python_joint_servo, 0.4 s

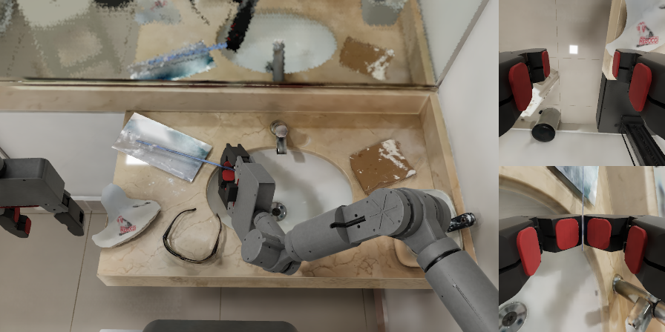R joints -12 112 123 67 -165 52 67, 626 43 13, 78 33 -52, 60 -18 78, 1. L joints -148 -61 127 -112 -72 132 -66, 384 436 130, 0 1 -100, 0 -100 -1, 106. Camera -12 -25 1155, 48 0 -88, 1 -100 1
right.servo_j([-0.211, 1.961, 2.147, 1.172, -2.872, 0.900, 1.175])
right.gripper.move(0.001)
left.servo_j([-2.584, -1.056, 2.213, -1.959, -1.252, 2.301, -1.145])
left.gripper.move(0.106)

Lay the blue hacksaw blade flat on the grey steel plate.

right.servo_j([-0.215, 1.969, 2.142, 1.161, -2.851, 0.890, 1.151])
right.gripper.move(0.013)
